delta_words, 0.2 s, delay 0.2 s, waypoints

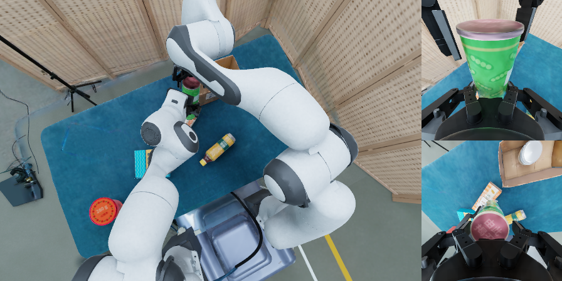R -67 775 361, -13 93 -34, 98 17 11, 85. L -85 857 329, 25 77 59, 92 -1 -39, 58. Camera 1101, 0 98 19, 100 0 0

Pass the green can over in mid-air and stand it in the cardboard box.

R left 4 up 1 away 1 tipaway 1 close 40 L right 0 tipnear 1 tipleft 1 close 40
